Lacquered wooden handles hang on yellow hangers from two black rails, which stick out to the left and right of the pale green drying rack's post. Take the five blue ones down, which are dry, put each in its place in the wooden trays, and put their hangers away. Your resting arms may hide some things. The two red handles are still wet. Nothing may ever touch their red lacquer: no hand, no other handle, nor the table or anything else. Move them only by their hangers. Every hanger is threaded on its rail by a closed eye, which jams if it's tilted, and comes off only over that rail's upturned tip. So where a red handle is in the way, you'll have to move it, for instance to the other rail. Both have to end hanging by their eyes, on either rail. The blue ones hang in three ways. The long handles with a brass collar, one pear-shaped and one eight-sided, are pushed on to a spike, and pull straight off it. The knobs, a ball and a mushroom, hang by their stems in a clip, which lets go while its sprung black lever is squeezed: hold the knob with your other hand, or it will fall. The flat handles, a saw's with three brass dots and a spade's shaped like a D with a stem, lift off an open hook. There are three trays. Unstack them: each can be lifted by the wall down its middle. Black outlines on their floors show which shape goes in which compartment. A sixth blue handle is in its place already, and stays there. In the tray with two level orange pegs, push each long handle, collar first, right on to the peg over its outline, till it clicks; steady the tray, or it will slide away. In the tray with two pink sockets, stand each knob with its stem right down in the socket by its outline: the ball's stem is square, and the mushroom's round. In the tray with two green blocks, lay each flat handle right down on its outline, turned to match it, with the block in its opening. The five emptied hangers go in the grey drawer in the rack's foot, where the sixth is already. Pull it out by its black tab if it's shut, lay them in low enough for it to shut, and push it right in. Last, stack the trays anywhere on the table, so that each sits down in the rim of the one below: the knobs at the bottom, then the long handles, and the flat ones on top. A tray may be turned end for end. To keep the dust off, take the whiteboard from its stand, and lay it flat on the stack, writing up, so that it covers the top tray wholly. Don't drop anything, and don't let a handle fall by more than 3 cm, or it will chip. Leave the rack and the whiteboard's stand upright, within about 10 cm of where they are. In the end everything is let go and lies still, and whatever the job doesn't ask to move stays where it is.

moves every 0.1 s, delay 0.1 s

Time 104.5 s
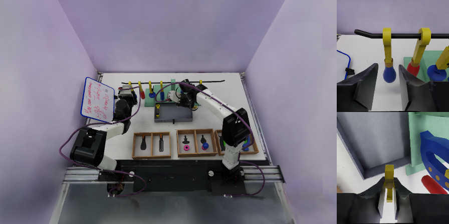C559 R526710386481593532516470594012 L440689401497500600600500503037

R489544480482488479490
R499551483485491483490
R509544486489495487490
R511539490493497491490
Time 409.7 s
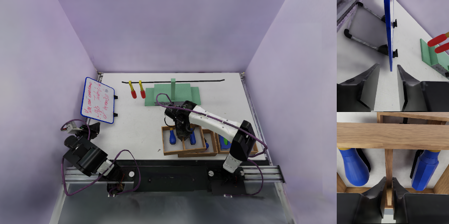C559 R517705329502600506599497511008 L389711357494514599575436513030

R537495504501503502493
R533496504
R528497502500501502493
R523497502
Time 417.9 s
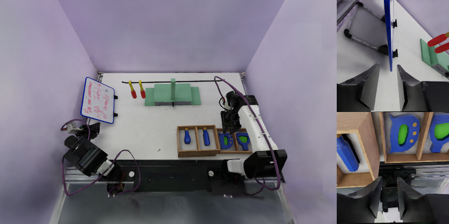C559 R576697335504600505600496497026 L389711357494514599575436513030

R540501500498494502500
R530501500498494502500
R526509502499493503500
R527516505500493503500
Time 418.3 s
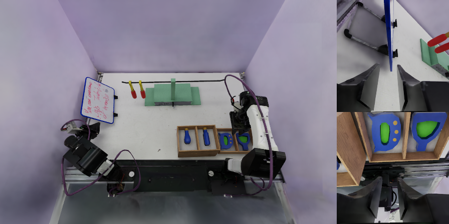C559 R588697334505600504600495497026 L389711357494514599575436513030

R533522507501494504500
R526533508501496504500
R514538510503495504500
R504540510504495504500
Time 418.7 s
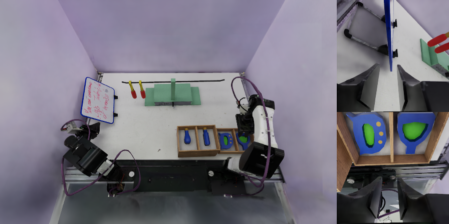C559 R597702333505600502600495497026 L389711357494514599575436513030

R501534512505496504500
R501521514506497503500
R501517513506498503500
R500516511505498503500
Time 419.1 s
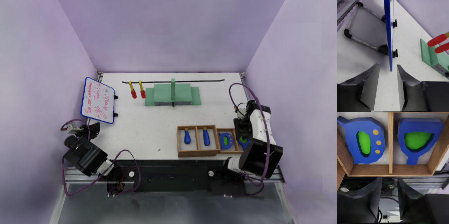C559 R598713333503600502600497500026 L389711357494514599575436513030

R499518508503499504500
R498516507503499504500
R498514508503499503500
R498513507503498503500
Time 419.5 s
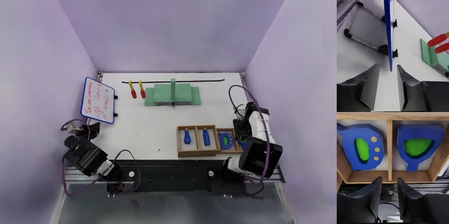C559 R599718334503600505600497500026 L389711357494514599575436513030

R498512507502498503500
R498512507502499504500
R497510506502499504500
R497508505502499504500
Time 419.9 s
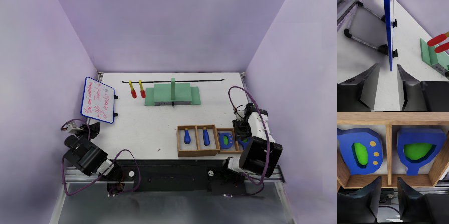C559 R599720335503600506600497500026 L389711357494514599575436513030

R497505505502499504500
R497503505501499504500
R497503504501498504500
R497503504501498504500
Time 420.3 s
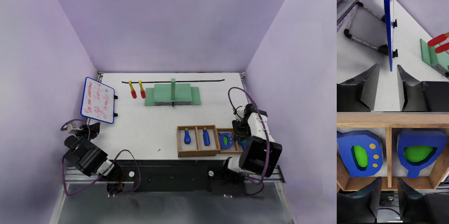C559 R599722335503600506600497500026 L389711357494514599575436513030

R497502504501499503500
R498501503
R499500502
hold
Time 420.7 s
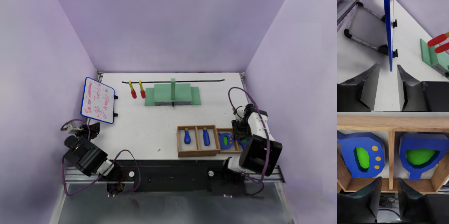C559 R598722336500600507600500500026 L389711357494514599575436513030

hold
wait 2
R501506500
R502514501
R502521501
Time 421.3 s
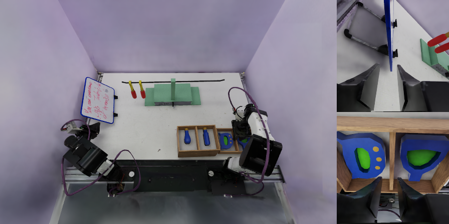C559 R598723336500600508600500501026 L389711357494514599575436513030

R502526499
R502518500
R502510502
R502504502
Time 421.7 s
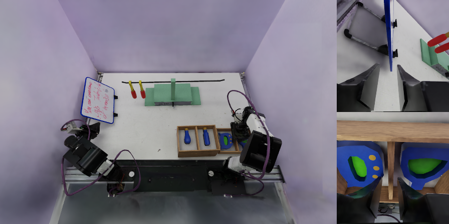C559 R598729336499600506600501500026 L389711357494514599575436513030

R501502501
R500502498
R499502497
R499502497499500500474
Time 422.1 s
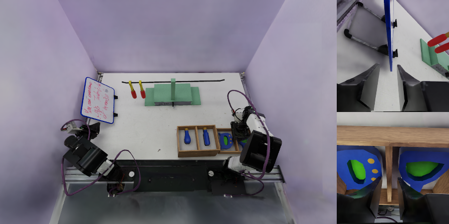C559 R599729337500600508600500500026 L389711357494514599575436513030

R499501498499500500474
R500500499500500499483
R500500499500500500493
R500500499500500500493
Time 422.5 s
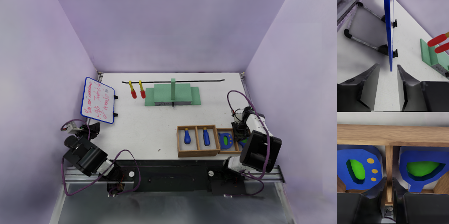C559 R599729337500600507600500500008 L389711357494514599575436513030

R499500499500500500493
R500493499
R500487499
R500472499
R500457500
R501443501
R501437502
R499437499
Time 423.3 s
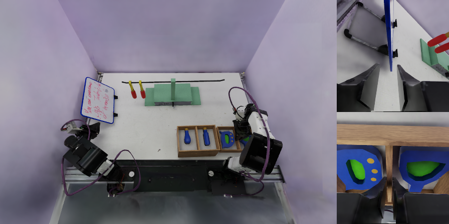C559 R599721337500600508600500500008 L389711357494514599575436513030

R497440494
R496441491
R495440491
R483444490
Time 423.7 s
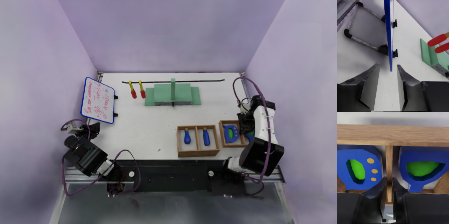C559 R600705339501600509600499500008 L389711357494514599575436513030

R470450490
R457467488497500501493
R450478486
R453485486499503500493
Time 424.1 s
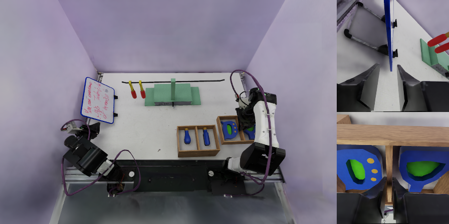C559 R592694339499600509600500505008 L389711357494514599575436513030

R455487487500505500493
R457490489500506499493
R459493490499507499493
R458494490499507499493
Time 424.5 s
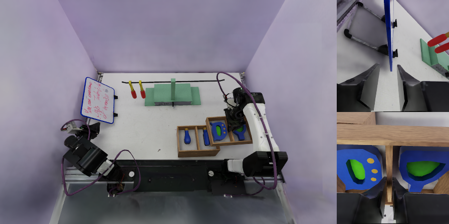C559 R576692336498600508600501508008 L389711357494514599575436513030

R458494491500507499493
R460494492500507499493
R459494493500507499493
R459494495500507498493
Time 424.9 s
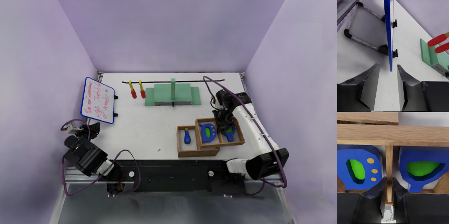C559 R562692334498600507600502509008 L389711357494514599575436513030

R459493498500507498493
R460491500502506499493
R465491501503507500493
R470491502504506500493
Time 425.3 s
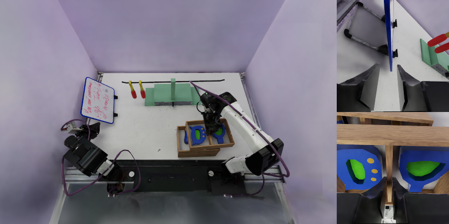C559 R549693332499600504600500509008 L389711357494514599575436513030

R474491503504506500493
R480491505504505500493
R485495506504505500493
R490498506505504501493
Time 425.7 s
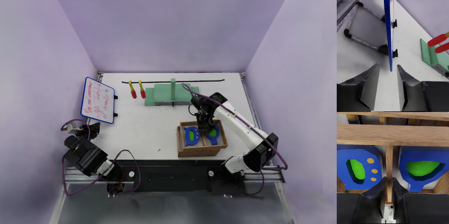C559 R542693331500600503600500508008 L389711357494514599575436513030

R493499506505503501493
R494501506504502501493
R495503504503502500493
R495505503503502500493
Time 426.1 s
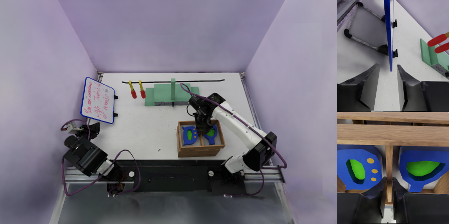C559 R540695332499600505600500506008 L389711357494514599575436513030

R495505502503501499493
R496502502503501499493
R497499503503501500493
R498497504503502500493
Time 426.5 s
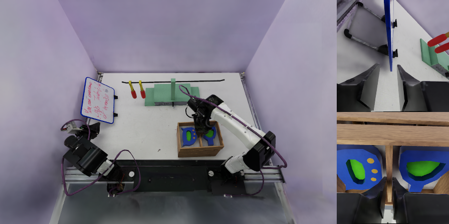C559 R539697331500600505600500506008 L389711357494514599575436513030

R499497503502502500493
R500496503
R500496503
R500496502
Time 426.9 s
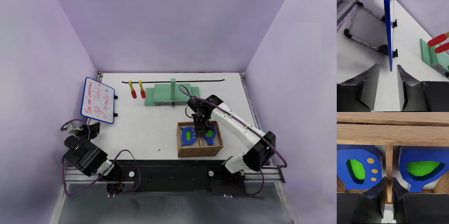C559 R538697331499600506600500505008 L389711357494514599575436513030

R500496502
R500496502
R499496501
R499496501
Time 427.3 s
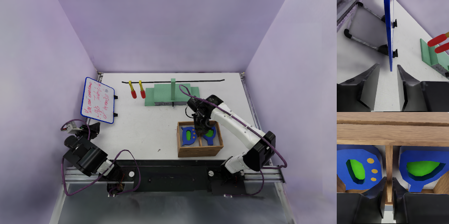C559 R539697332500600506600500504008 L389711357494514599575436513030

R499497501
hold
hold
hold
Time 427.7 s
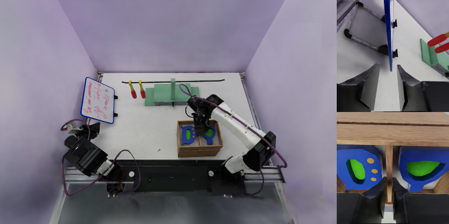C559 R538696333499600508600500504008 L389711357494514599575436513030

hold
R501503499
R501506498501499501493
R501509498
R502511496501499502493
R502510497501499503493
R500505499502499503493
R499502500502499503493
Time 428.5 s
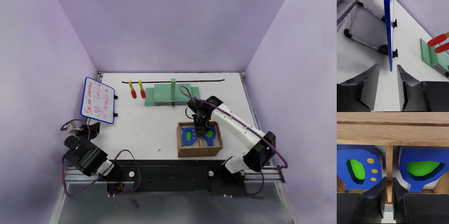C559 R539698332500600507600500504008 L389711357494514599575436513030

R498502500502499503493
R499503500
R500503500
R500502499
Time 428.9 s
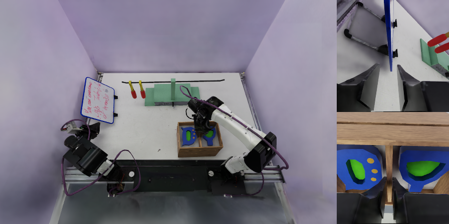C559 R539699332499600508600501504008 L389711357494514599575436513030

hold
hold
R499501499
R499502500
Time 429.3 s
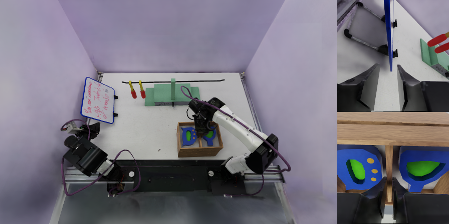C559 R539699331497600509600502505008 L389711357494514599575436513030

R499502500
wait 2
R499502501
R499502502
R499502502
R499502502
R499502502
R499502502
R499502502
R499502502
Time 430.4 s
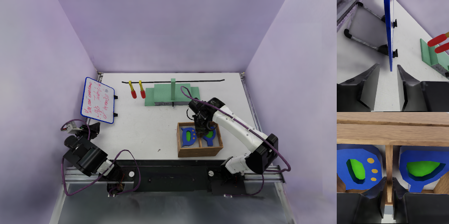C559 R539699331497600509600502505008 L389711357494514599575436513030

R499502502
R499501502
R499501502
R499500502
hold
R501498500
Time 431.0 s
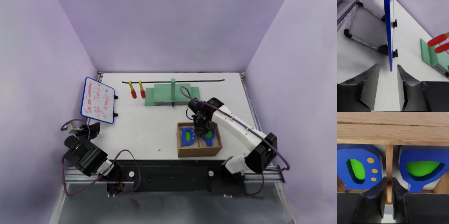C559 R538700332497600508600503505008 L389711357494514599575436513030

R501498500
hold
R501498500
hold
R501501501499500499493
R502504502498500498493
R502506502497500497493
R501508502496500496493
R502507502497500497493
R502507502498500497493
R501506501
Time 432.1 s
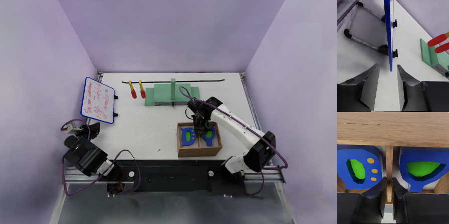C559 R538700332498600506600501505008 L389711357494514599575436513030

R501506501
R501506501
R501506501
R501506501
R501506501
R501505501
R501505501
R501505501
R501505501
R501505501
R501505501499500498519 L500501507
R501505501499500498519 L500501514
R501505501499500498517 L499501521
R500502499 L496498525
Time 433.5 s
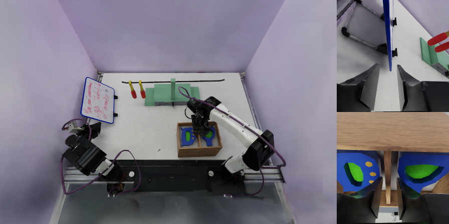C559 R539701333501600506600499505024 L391713359496515599575435513030

R499501498 L491494527502497502494
R499501498 L490493527502496502494
R499486498501500502500 L490493520503496502495
R499471499502500503500 L491493513503496502500
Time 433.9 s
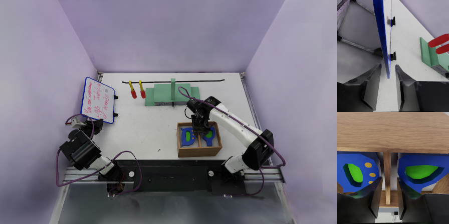C559 R539702333501600505600499505025 L392714366498516599575434512025

R499467499503500503500 L491493507503497502500
R504455500505500504500 L493492505503498502500
R513453496505500502500 L494492505502498502500
R518453493505500501500 L494493505502498502500
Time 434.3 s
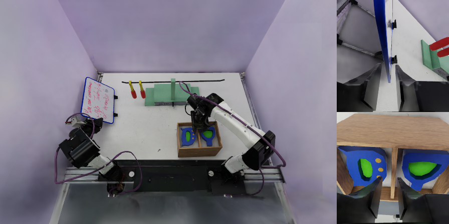C559 R537694336496599511600503505025 L391714367496516599575435513025

R532463498510500500508 L495494504
R544475502514500498508 L497495503
R549486505515500496506 L499497501
R551491509517499496507 L500499500500500500476
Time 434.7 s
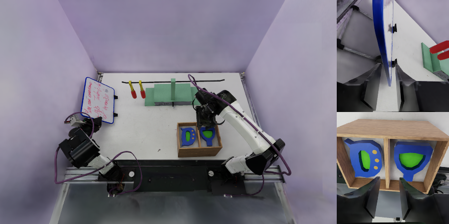C559 R543685337493598521600507503033 L389712368495514599575436513025

R548493515519498496506 L500499500500501500476
R543494518519498496505 L500499500500501500485
R543493520521497496506
R542492522522496496506
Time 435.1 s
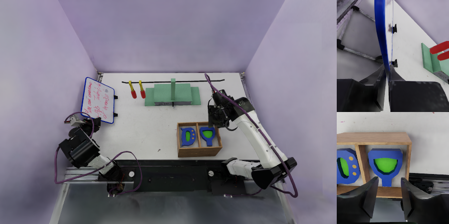C559 R557685340495593535600505501040 L389712368494514599575436514006

R540492521521497496500
R539490522522496497507
R537489523522495497506
R534490522521494498505
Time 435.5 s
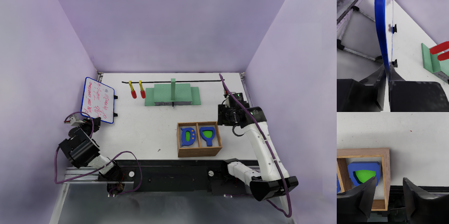C559 R570685345499586552600503498048 L389712368494514599575435514006

R534488523522493498506 L499495499
R533487524523492498506 L497491499
R530487524522492498500 L495488498
R526486523521492497505 L494484498
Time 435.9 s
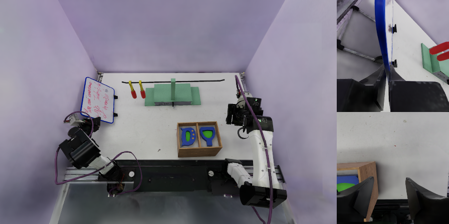C559 R584685350501576565600502495056 L389712368495515599575435514006

R519484522520491497505 L493482498
R516485519518492497500 L494481498
R513484516516493497500 L496483499502501502496
R506485513513493497500 L498488499502501502496
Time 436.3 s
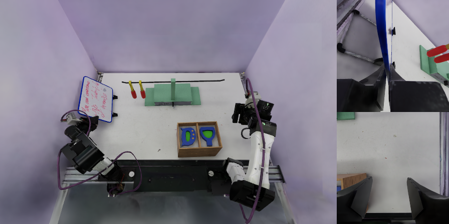C559 R592685354501567575600502497060 L387708368494516599574434515006

R500486510510493498500 L498488499502501502496
R497488507507494498500 L498486499502501502496
R497489504506496498500 L497482499503501503496
R498491502505497498500 L496480499503501504496
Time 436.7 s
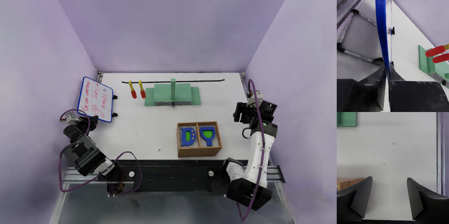C559 R593684357499562579600502500060 L387706368494517598573433516006

R498491502504497499500 L496481499503501504496
R498492501504498499500 L497483499502501503496
R499494501 L498486500502501503496
R500496501 L498489500502502503496
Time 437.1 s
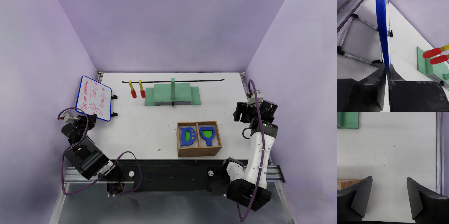C559 R593682357498560580600501502060 L386703368494517598573434516006

R500497500 L498491500503502503496
L498492500503502504496
L498492500503501504496
L498492500503501504496
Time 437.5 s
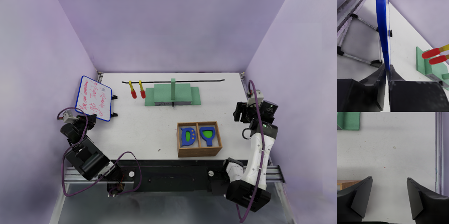C559 R593682357497558581600500503060 L386702368494517598573433516006

L498492500503501504496
L498492500503501504496
L498492501503501504496
L499493501502501503496
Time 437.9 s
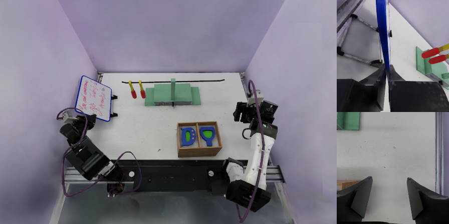C559 R593682357497558581600500503060 L386702367495516599573434515006

L499495501
L499497501
L500500500
hold
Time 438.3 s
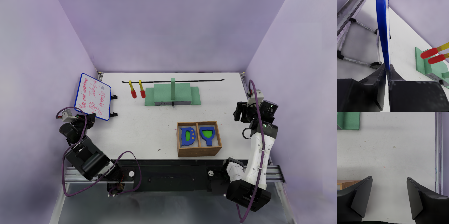C559 R593682357497558581600500503060 L386700368496514599575435513006

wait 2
L502485500500499496496
L504469500501499492496
L506451500501499487496
L507445500501499483496
